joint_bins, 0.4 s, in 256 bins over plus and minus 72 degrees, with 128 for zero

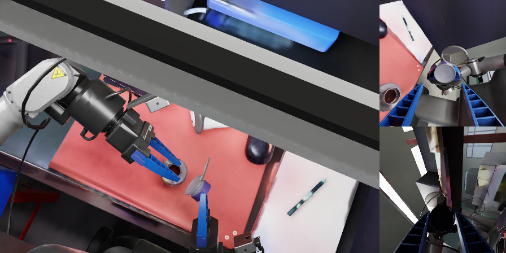R joints 10 -23 59 -87 -25 -71 -36, 237 -16 259, 78 37 51, 50 14 -86, 43. L joints -20 51 -16 -107 -60 -78 -80, 257 54 280, -24 -92 -32, -45 -19 87, 70. Camera 188 -11 1045, 21 9 -97, 39 -92 0

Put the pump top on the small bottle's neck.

128 128 128 128 128 128 128 0 124 132 121 130 133 131 130 173
